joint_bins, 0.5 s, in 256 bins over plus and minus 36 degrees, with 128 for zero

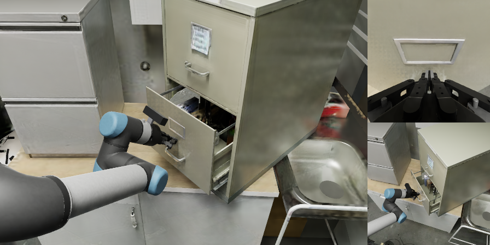R joints -208 -84 119 -173 -104 12, 577 -219 292, 53 -55 -65, -72 -69 1, 1. Camera -208 -288 976, 79 3 -61, 4 -100 0

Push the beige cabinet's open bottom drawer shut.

124 139 115 129 131 125 1
